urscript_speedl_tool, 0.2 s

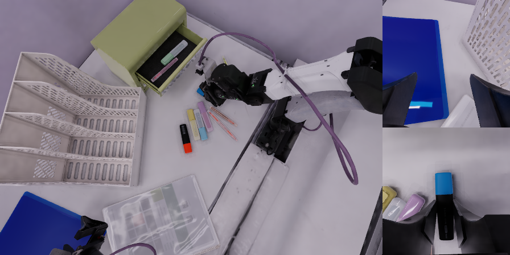R 59 715 314, -56 73 40, 59 2 81, 26. L -336 641 -142, -84 19 50, 49 -12 87, 87. Camera 736, -1 97 25, 100 1 0

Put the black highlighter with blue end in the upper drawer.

speedl(in_tool([0.048, -0.025, -0.139, 0.37, -0.10, -0.21]), a=5) # right
rq_move(255) # right
speedl(in_tool([0.000, 0.000, 0.000, 0.00, 0.00, 0.00]), a=5) # left
rq_move(0) # left
